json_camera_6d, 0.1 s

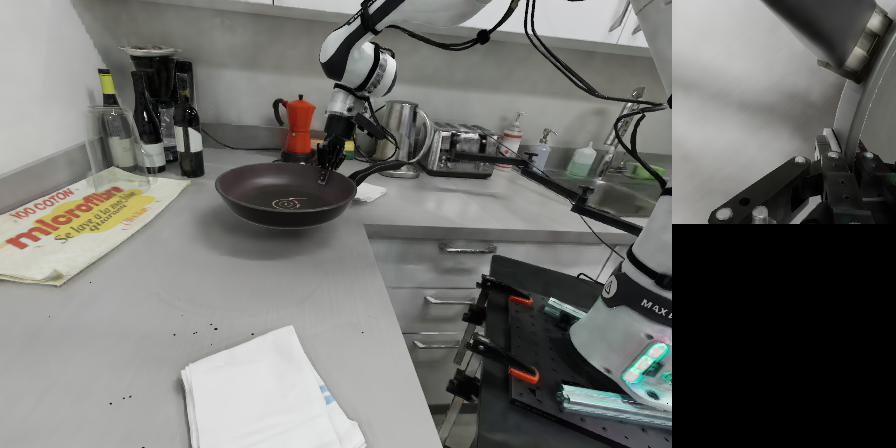R -32 -116 856, -29 95 12, -45 -3 -89, 6. Camera 805, 9 -89 -45
{"arm": {"position": [-0.032, -0.116, 0.856], "rotation": [0.844, 0.311, -0.436, -0.450, -0.029, -0.892], "gripper": 0.006}}

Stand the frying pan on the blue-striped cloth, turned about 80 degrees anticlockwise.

{"arm": {"position": [-0.047, -0.088, 0.782], "rotation": [0.943, 0.222, -0.246, -0.258, 0.028, -0.966], "gripper": 0.000}}
